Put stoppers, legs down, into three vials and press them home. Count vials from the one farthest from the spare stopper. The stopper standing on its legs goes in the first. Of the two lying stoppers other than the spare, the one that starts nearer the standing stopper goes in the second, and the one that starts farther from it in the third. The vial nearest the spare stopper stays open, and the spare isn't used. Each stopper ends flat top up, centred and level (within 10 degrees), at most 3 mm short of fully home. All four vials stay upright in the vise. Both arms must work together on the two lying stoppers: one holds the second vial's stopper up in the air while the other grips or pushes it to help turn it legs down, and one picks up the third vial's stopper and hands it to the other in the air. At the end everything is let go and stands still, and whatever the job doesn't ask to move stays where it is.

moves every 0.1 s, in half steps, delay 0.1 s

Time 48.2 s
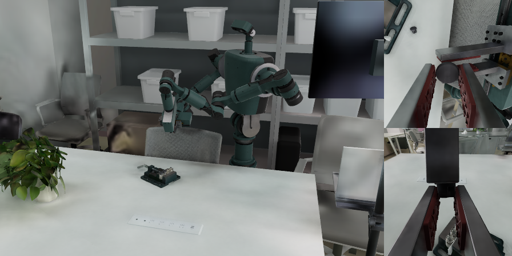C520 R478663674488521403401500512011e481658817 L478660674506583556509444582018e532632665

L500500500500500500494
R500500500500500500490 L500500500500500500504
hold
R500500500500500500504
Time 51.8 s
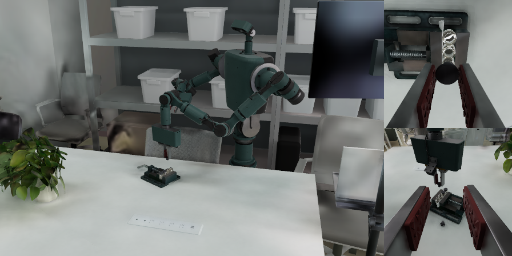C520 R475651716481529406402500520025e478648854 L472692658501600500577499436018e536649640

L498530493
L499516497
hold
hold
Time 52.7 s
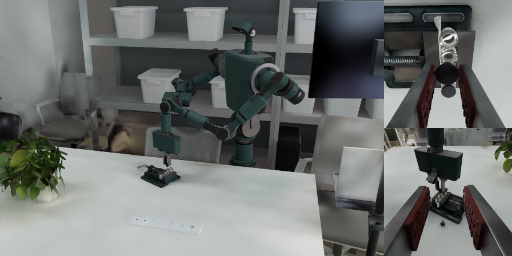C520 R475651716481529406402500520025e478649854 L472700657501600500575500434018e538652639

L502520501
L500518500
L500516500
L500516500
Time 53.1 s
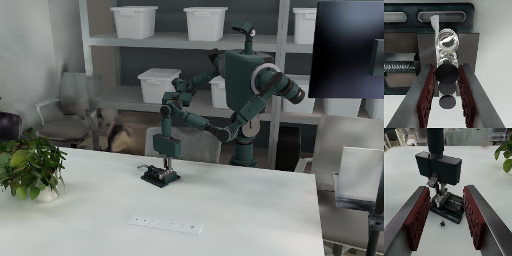C520 R475651716481529406402500520025e478649854 L472704657501600500575499434018e539654639

L499508502
L500502500
hold
hold
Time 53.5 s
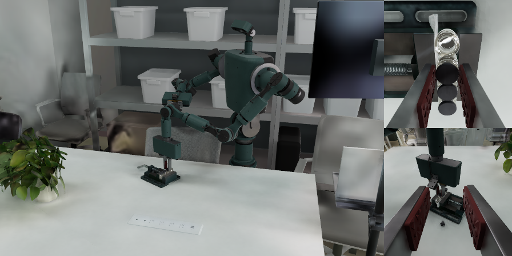C520 R475651716481529406402500520025e478649854 L472705657501600500575499434018e540654639

L500500500500500500514
L499498502500500500509
L500492500
L502486501
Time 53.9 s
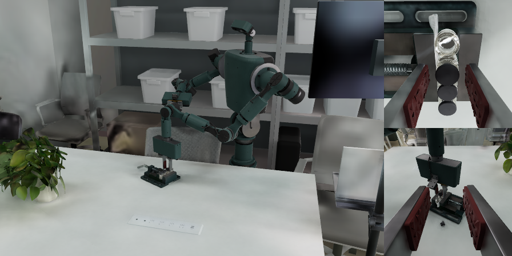C520 R475651716481529406402500520025e478649854 L472705657501600500575499434028e540654639

L502488501
L500488500
L500492500500500500480
L500498500500500500480
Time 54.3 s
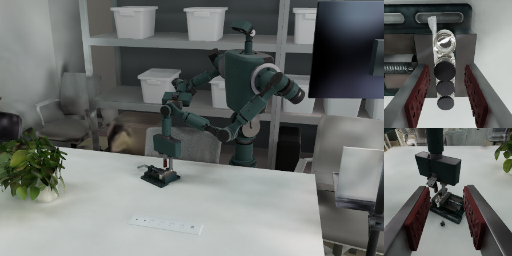C520 R475651716481529406402500520025e478649854 L473703657501600500575499434014e540654639

L500502500500500500493
L500506500
L500510500
L500512500
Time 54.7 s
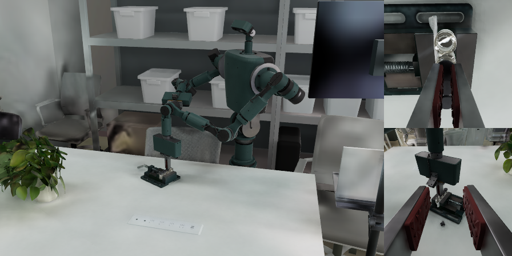C520 R475651716481529406402500520025e478649854 L472704657501600500575499434005e540654639

L500512500
L499512502
L499508502
hold
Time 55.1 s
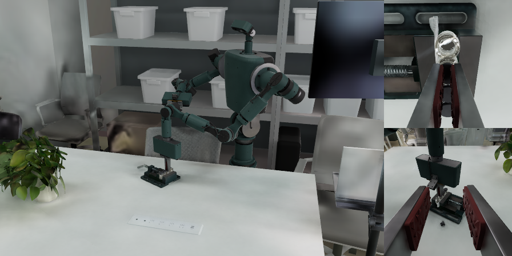C520 R475651716481529406402500520025e478649854 L472706657501600500575499434005e540654639

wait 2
L500480500
L498460499
L488448487500500500536
L479442475500498500536
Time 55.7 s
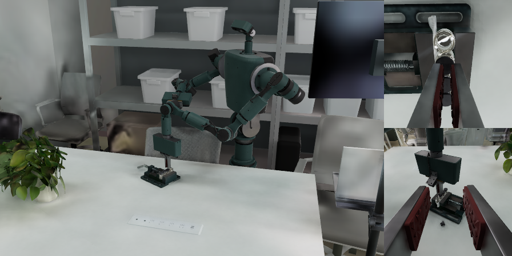C520 R475651716481529406402500520025e478649854 L472701656501600499575499434012e539652639

L478456477499500502521
L485474484
L493488491
L497496497
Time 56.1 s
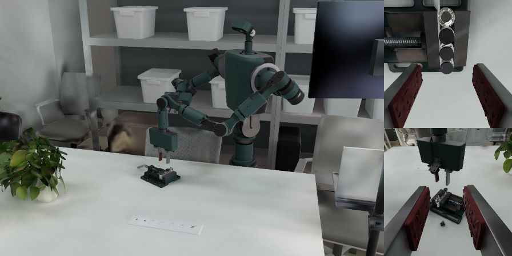C520 R475651716481529406402500520025e478649854 L468693653501600500575499434041e535647637

hold
hold
hold
hold
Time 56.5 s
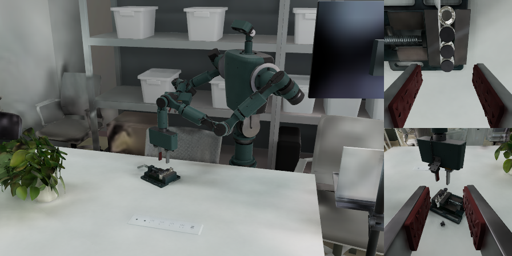C520 R475651716481529406402500520025e478649854 L468693652500600500575499434041e535646637

hold
hold
hold
hold
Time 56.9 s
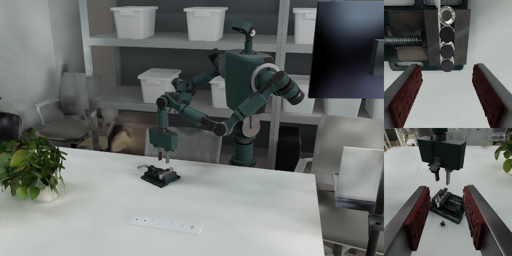C520 R475651716481529406402500520025e478649854 L468693652500600500575499434041e535646637

hold
hold
hold
hold
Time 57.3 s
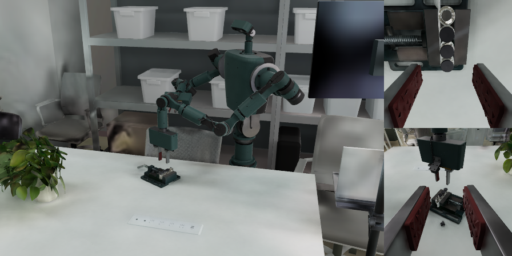C520 R475651716481529406402500520025e478649854 L468693652500600500575499434041e535646637

done
